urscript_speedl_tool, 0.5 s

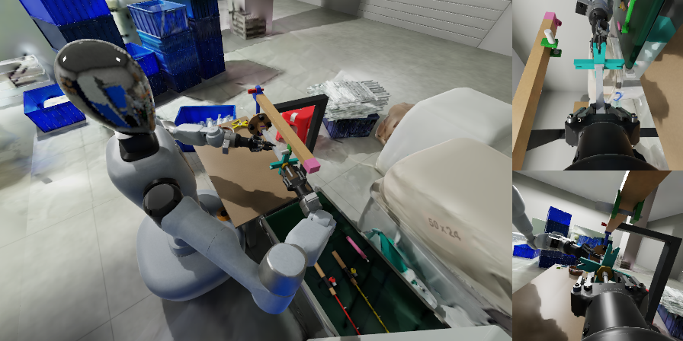R 135 687 608, -36 0 93, 90 -26 35, 45. L 86 687 740, 98 9 -16, -9 100 -3, 18. Camera 1304, 0 76 65, 100 0 0

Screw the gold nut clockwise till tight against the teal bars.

speedl(in_tool([-0.001, 0.000, -0.001, -0.01, 0.00, -0.01]), a=5) # right
rq_move(255) # right
speedl(in_tool([-0.001, 0.001, 0.000, 0.00, 0.00, 0.00]), a=5) # left
rq_move(255) # left
